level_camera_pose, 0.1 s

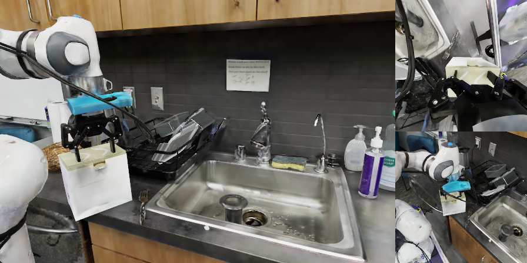R -281 263 646, 0 100 1, -79 1 -61, 88. Camera 422, -1 29 96, 100 2 0
R430566412500600501421501439088

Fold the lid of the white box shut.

R432561409499600501420500440088
